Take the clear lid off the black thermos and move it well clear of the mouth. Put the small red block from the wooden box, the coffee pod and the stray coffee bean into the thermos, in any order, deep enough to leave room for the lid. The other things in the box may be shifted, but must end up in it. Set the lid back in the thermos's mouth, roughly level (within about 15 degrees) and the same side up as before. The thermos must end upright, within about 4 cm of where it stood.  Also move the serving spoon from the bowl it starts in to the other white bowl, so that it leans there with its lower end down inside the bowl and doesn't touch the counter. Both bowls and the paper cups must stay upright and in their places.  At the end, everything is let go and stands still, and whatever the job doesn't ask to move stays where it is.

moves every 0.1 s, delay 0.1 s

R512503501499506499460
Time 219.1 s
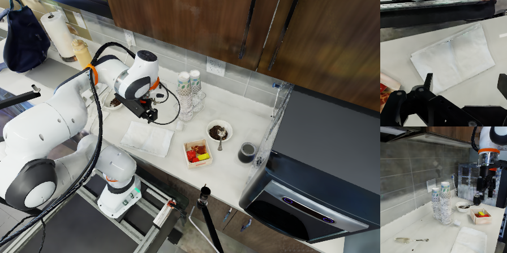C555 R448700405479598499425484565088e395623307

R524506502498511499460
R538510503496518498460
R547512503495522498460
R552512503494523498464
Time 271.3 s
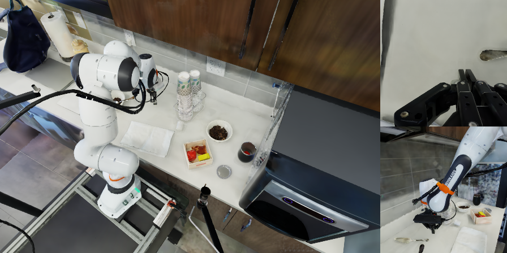C555 R449760477503600497499503600007e433619390

R520484446501510500493
R520485447501510501493
R520486448501510501493
R521486449501510500493
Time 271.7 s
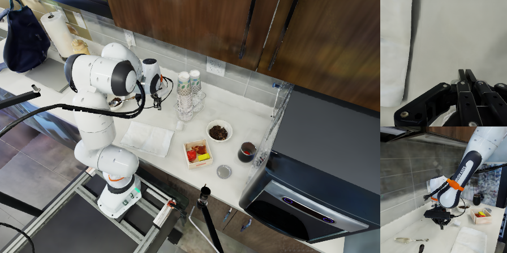C555 R457758464504600496508504600007e432614382

R521486450501510500493
R521487450501510500493
R522487451502510500493
R523487452502509500493
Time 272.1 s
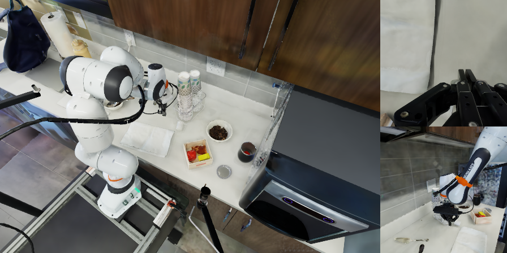C555 R467755450504600495520504598007e432611373

R524487453502509500493
R525487454501508500493
R526487455501507499493
R528487456501507499493
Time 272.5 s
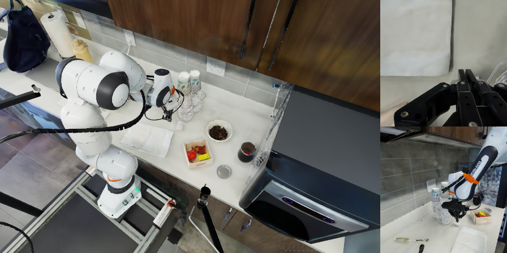C555 R476754438504600495531504595007e432609366

R530486457501506499493
R531486458501506499493
R532486460501506499493
R532485461500506499493
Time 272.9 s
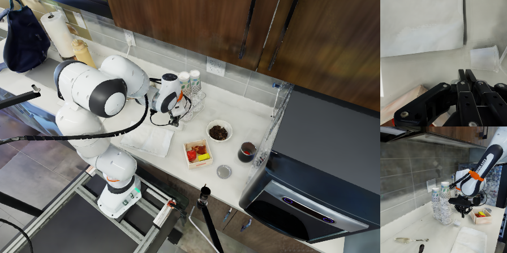C555 R485751429505600495539503592007e432608362

R532485462500506499493
R533485464500506500493
R534484465499506500493
R535484467499506500493
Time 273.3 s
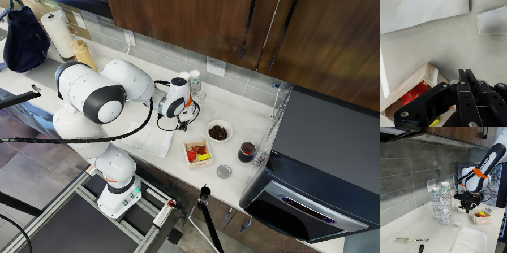C555 R498749419506600496548501588007e432607358

R537483470499506500493
R538482473499506501493
R539483474498506501493
R540484476498506501493
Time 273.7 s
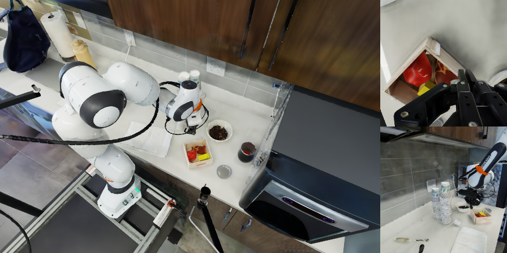C555 R511745411507600496556500583007e434607356

R541486478498506501493
R542488480498506501493
R543490481498506501493
R544491482498506502493
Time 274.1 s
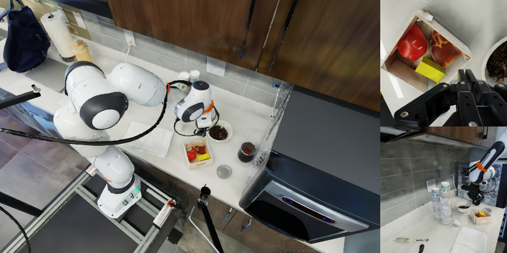C555 R522741406509599495562498578007e436608356

R544492484499506502493
R545493486499506502493
R545494487499506502493
R544494488499507503493
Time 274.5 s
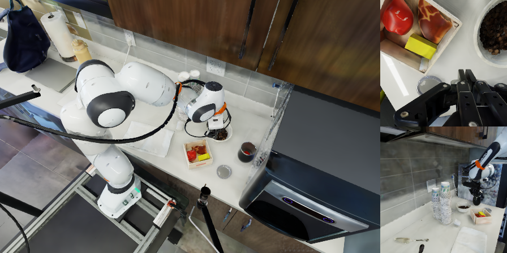C555 R536738401511599493569498573007e441609359

R545496489500507503493
R546497490500507503493
R546499490500507503493
R546502490500507503493
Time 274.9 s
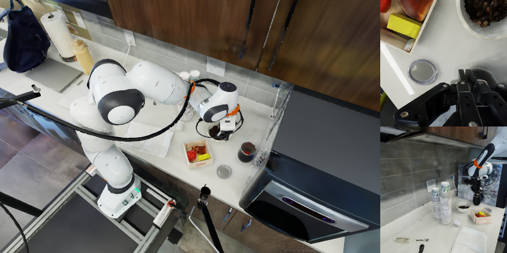C555 R552736397511599492576497565007e449613364

R546504490501507503493
R546506491501506503493
R546511490501506503493
R545516490501506503493
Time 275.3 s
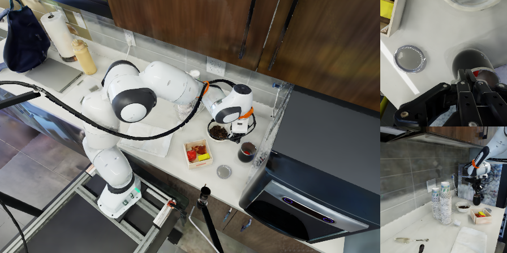C555 R564736394512599491581496559007e456617368

R542519491501506503493
R529515494501504503493
R519520497501502503493
R510522499501500504493
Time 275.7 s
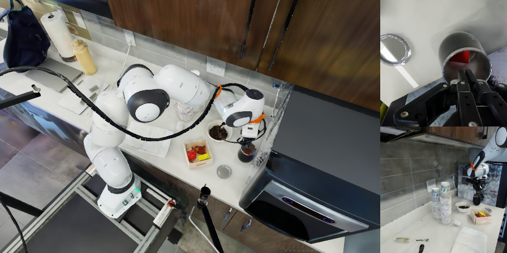C555 R576741390512599490585495553007e465623373

R505523500502500503493
R504521500502499503493
R505519500503499502493
R505515501503498502493
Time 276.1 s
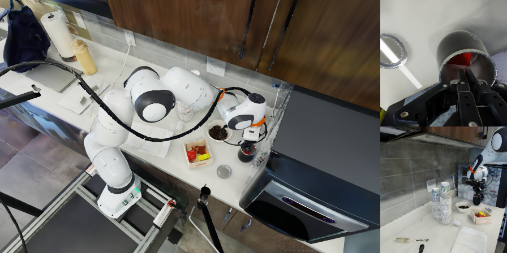C555 R578748389510599488586497551007e469626375

R504512502503498502493
R503511502503498501493
R502511503504498501493
R502511503504498501493
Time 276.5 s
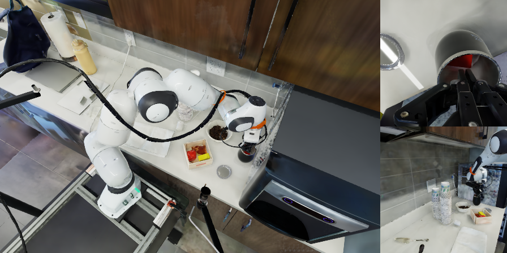C555 R579751389510599488586497552007e471628376

R501510503504498502493
R500507503504498502493
R500505504504498502493
R500503504504498501514
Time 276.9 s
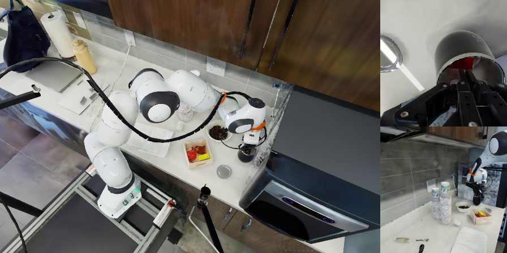C555 R579753388510599488586498552007e471629376

R500502504504498501513
R500502504504499502513
R499502503503499502500
R500502502503499502500
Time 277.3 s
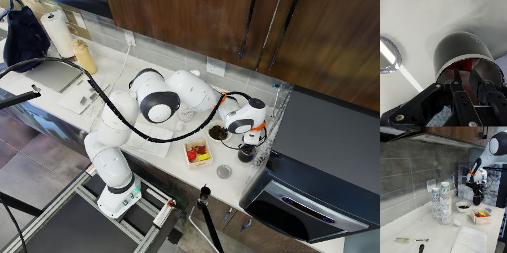C555 R579753389510599490585497552020e472629376

hold
hold
hold
hold
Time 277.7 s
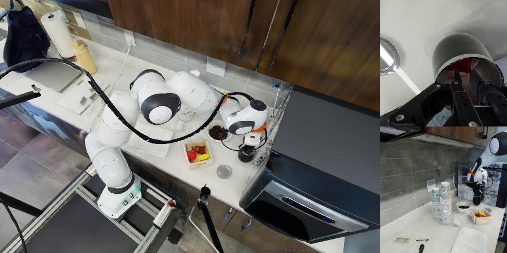C555 R579754389509599492585496553020e472630375

hold
hold
hold
hold
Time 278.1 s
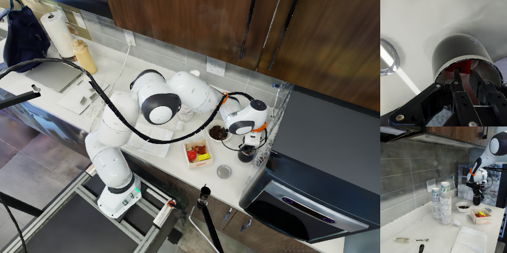C555 R579754390509599492585497553020e473630375

hold
hold
R498487501
R497476502
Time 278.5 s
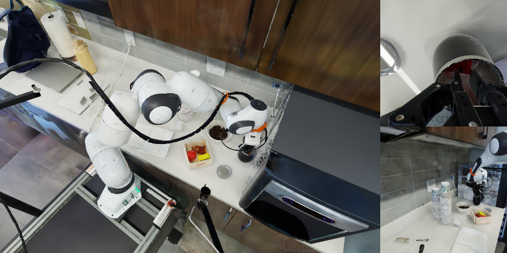C555 R579754390508599492585497553020e472629375

R495463503499499499500
R491454504
R477458508499490498500
R465466511499483498500
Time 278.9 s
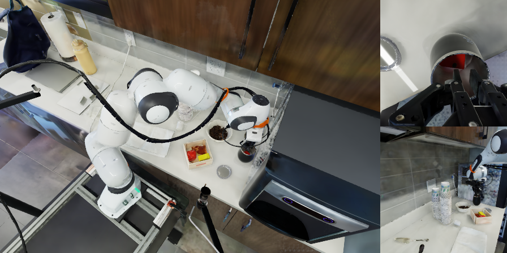C555 R580746392509599493584497554020e470627374

R453476513498477498500
R445483514498474498500
R444488516499472496538
R444490517499472495538
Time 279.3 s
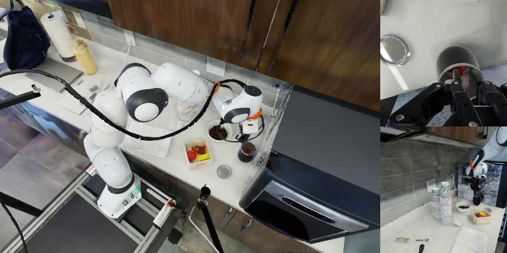C555 R569738398511599493569497573022e460620371

R443493516499471495535
R443494517499471495526
R444497517499471494518
R445499517500471494509
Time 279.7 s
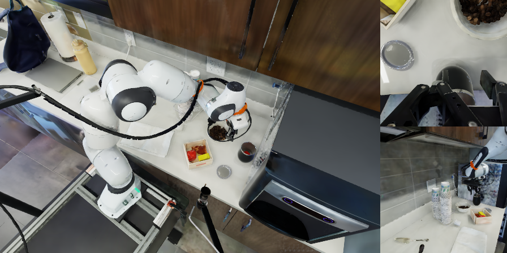C555 R555738404515599495546498589057e452614367

R445502517499471494500
R445503517499471494500
R445503517499471494500
R446503518499471494500
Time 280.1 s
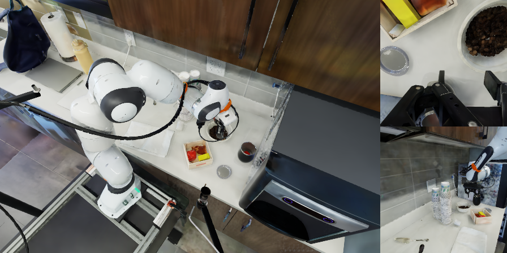C555 R542740410519598497520499598058e445611364

R446502518499471493500
R446501518499471493500
R445500518498471493500
R445499518498471494500
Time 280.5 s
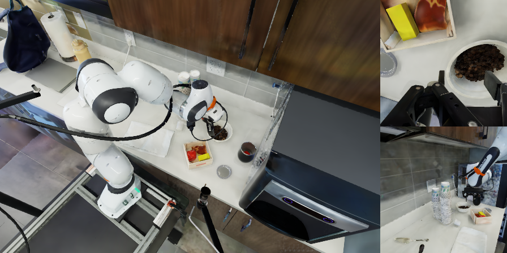C555 R529742416524597499492503600058e440609361

R445497519498471494500
R445496519498471494500
R445496519498471493500
R445496520498471493500
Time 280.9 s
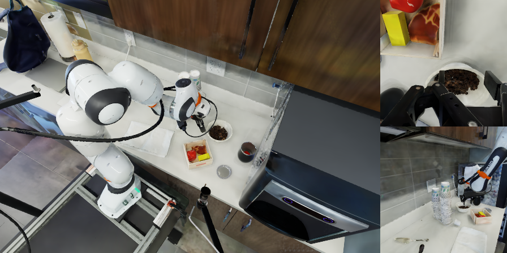C555 R518743421528596501469508595058e435608359

R445498520498472493500
R446499521498472493500
R447503521497473493500
R447506522497473494500
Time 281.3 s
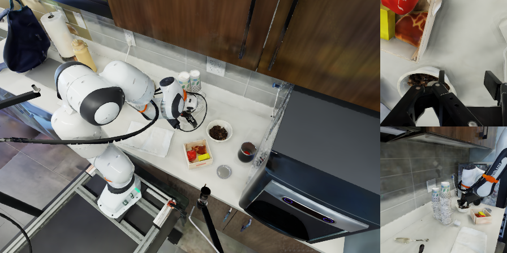C555 R503744429534594504441518579058e431607358

R449513523497474494500
R453516522498476494500
R463515516499482496500
R469519514499485498500
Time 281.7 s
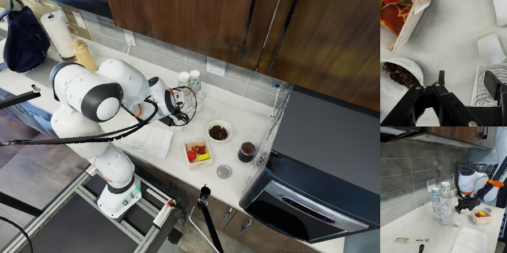C555 R493746434539592507427526563058e430607359

R474520513500486499500
R477520514500487499500
R479518514501489500500
R481515513501491500500
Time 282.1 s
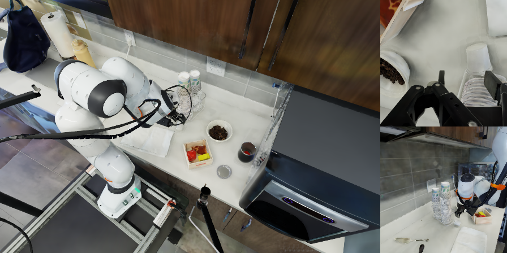C555 R489752436541591508420532551058e432608363

R482513512501492501500
R483512511502493501500
R483512510502493501500
R483512510502493501500
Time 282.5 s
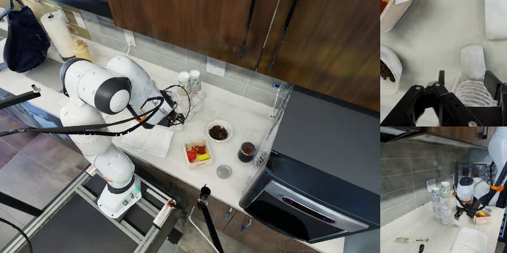C555 R488755438542590509418534545058e434609366

R482512510501493501500
R483510509502495501500
R484507507502496502500
R485505505502497502500
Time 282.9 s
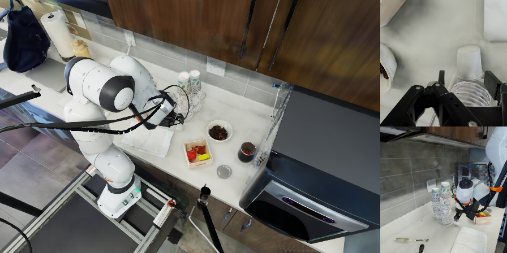C555 R487757439543590510416535541058e436610369

R486503504502498502500
R486502504502498502500
R486502504502498502500
R487502503502498502500
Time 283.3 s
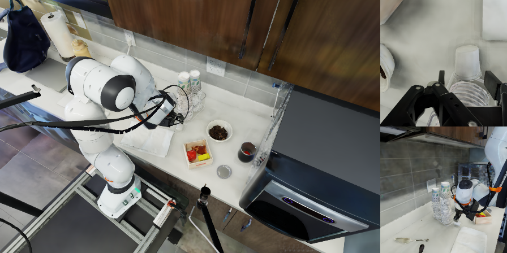C555 R486757440542590511416535541058e436610369

R490502501
R493502498
R496501497
R499500497
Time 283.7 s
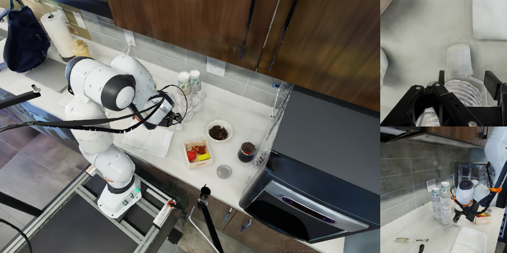C555 R483758441541590512415533540058e436610370

R500499498
R501498499
R501498499
R501498499
R501498499
R501498499
R501498499
R501498499
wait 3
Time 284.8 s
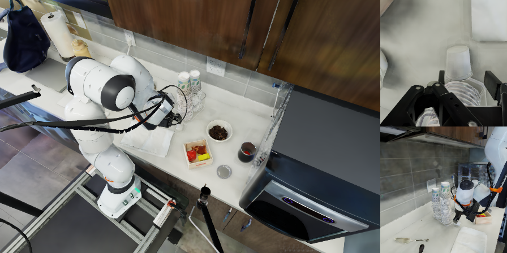C555 R483758441541590512415533540058e436610369

hold
hold
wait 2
R505510499500498500500
R509518497500497500500
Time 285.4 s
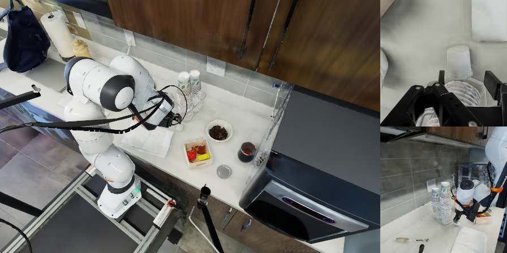C555 R483757440541590513415533540058e436610369

R509519498
R510523502
R510524507
R509523510
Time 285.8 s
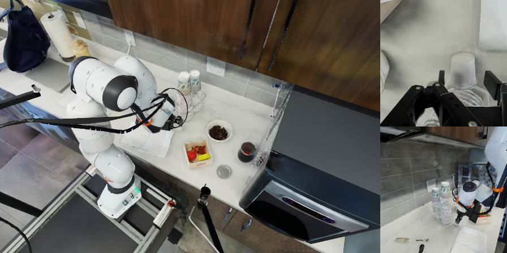C555 R485761438542590513414534537058e438611371

R509522511
R508521511
R508519510
R508518510
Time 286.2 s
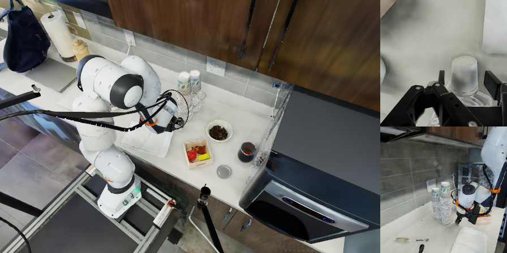C555 R487765439542590513414534537058e442613375

R508518509
R507515509
R506514508
R505512508
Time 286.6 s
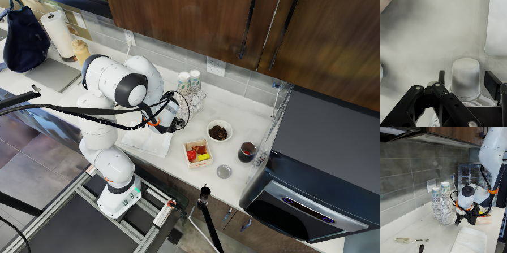C555 R488767439541590513414534537058e444614377

R504510508
R504509507
R503508507
R503508507
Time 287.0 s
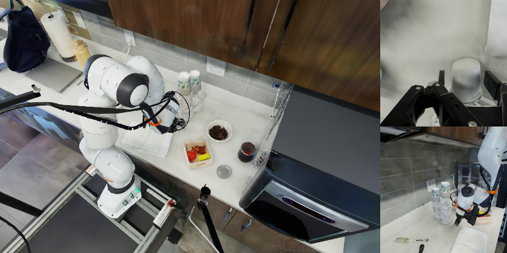C555 R488768439541590513414534537058e445615378

R503508506501500501460
R502508506501500501460
R501506504501500501460
R500504503500500501460
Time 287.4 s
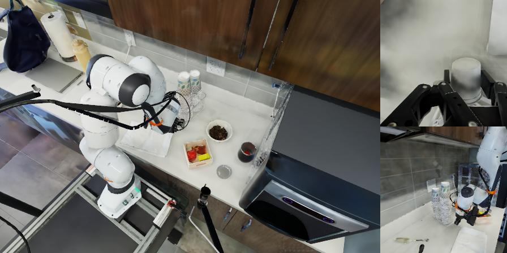C555 R489770440541590514414533538037e446616379

R500501502500500500463
R498501500500500500465
R498501499500500500465
R498501499500500500465
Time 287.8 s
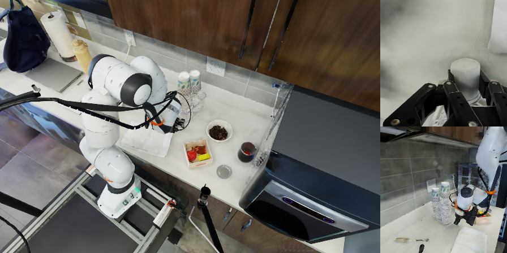C555 R490770441541590514414533538035e447617380

R498501499
R498501499
R498501499
R498501499
R499501498
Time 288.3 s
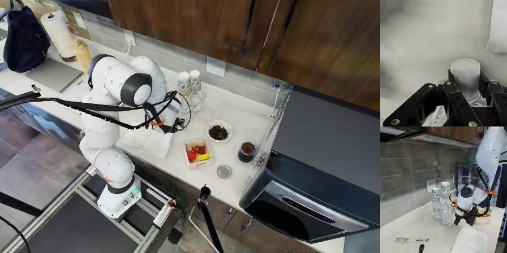C555 R489770441541590514414533538035e447617380

R499501498
R499501498
R494490496
R490479495
R486467490500502501490
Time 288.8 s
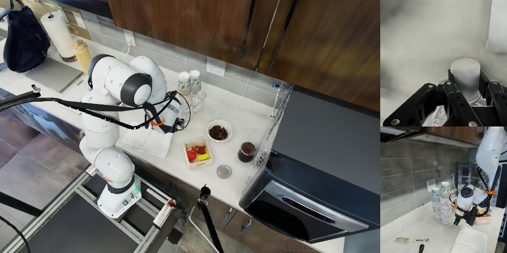C555 R489770441540590514414533538035e446616379

R485455486500503501490
R493448476503510502490
R500446467506516502490
R511449460508520503490
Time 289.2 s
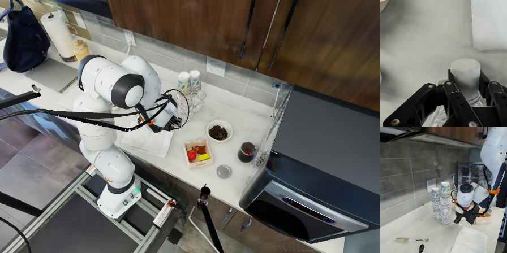C555 R485763439538592511416529546035e441612373

R519453457508522504490
R528458460508522505490
R531462464509522505490
R535467469509522505490
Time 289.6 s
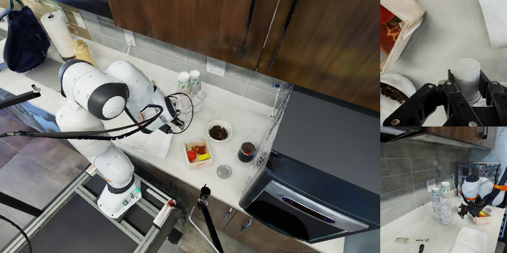C555 R492752427535593508431520569035e433608360

R536471472508523505490
R538474475508523505490
R540476476507523505490
R542478478506523505490
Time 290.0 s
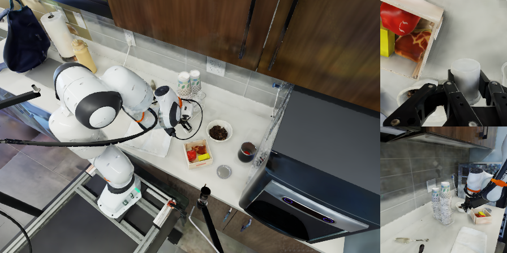C555 R503747420531595507451509587035e431607355

R545478480505524505490
R546479482504524505490
R546480484504524506490
R546483485503523506490
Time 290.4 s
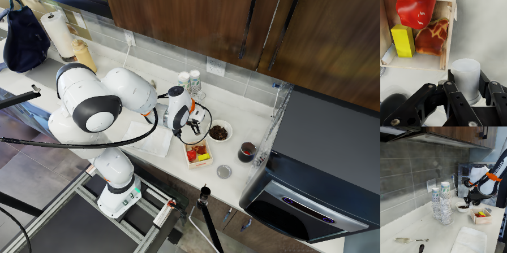C555 R515743414528596505473503596035e432607353

R547485486503523506490
R547486487503524506490
R548487487503525506490
R549487487503526506490
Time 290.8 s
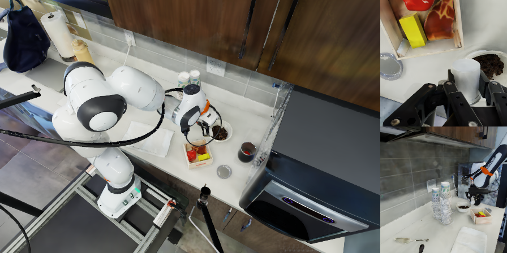C555 R528739409525597503498498600035e435608355

R549486487503526506490
R549486487503527506490
R549486487503527506490
R548486487502527506490
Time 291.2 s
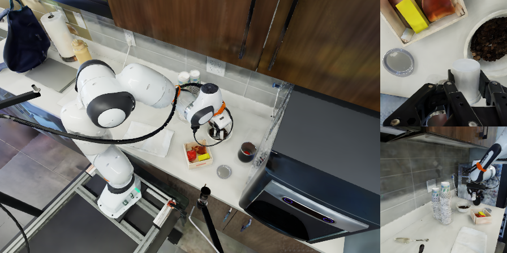C555 R543736404520598499528495596035e442610360

R548486487502528505490
R548486486502528505490
R548487486502528505490
R547490485502527505490
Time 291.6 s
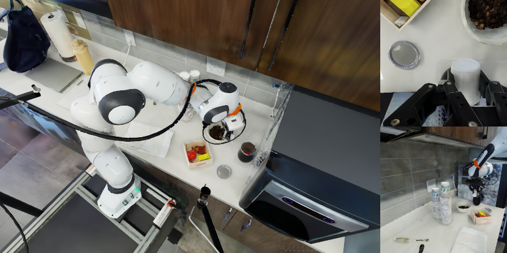C555 R555734399516599496551495586035e448612364

R545492486502525505490
R535494491502519504490
R530497494501517503490
R524499496501515503490
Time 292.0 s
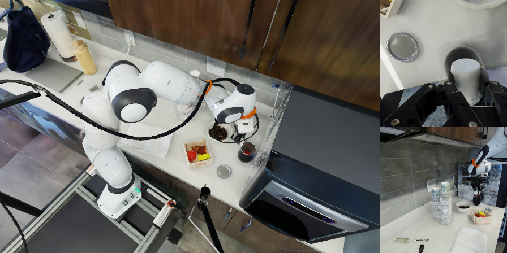C555 R568734393512599493571496570035e457617369

R521498497502513503490
R519497498502511503490
R517496498502509502490
R512494500502506502490
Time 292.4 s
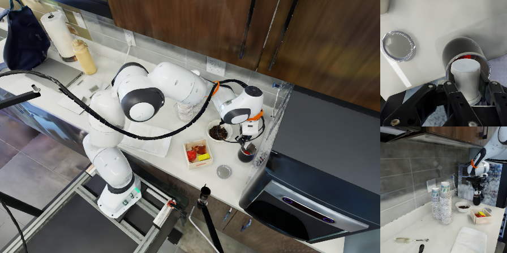C555 R572736391511599492578497562035e461620371

R509494501502506502490
R508493502502506502490
R508493502502507502490
R509494501502507502490
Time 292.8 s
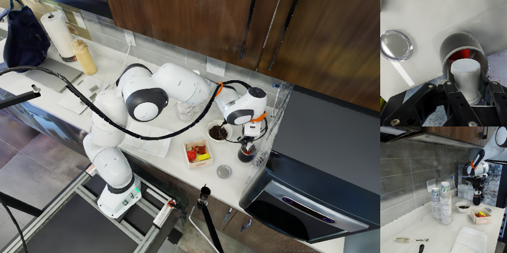C555 R575737391510599491582497557035e464622373

R508494501502506502490
R506493502502504502490
R504491503502502502490
R502490504503501502490
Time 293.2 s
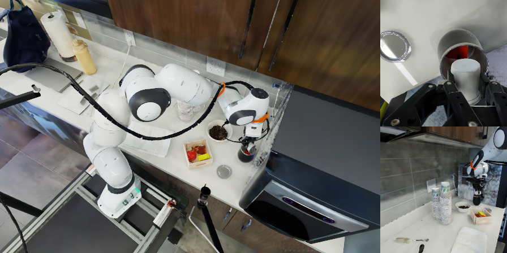C555 R577739390509599490584498553035e465623374

R501489504503501502490
R501489503503501502490
R501490502
R500493502
